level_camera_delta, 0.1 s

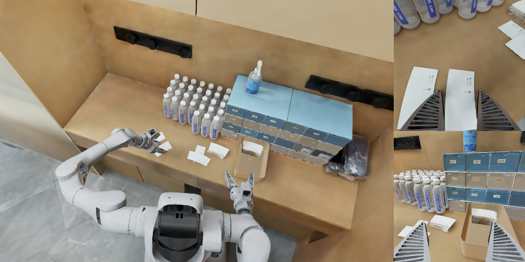R 245 1150 491, 5 36 93, 100 3 -6, 119. L -184 1333 730, 40 86 30, 61 0 -79, 67. Camera 1351, 2 84 54, 100 -3 0

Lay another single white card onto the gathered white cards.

L500501500500500500499
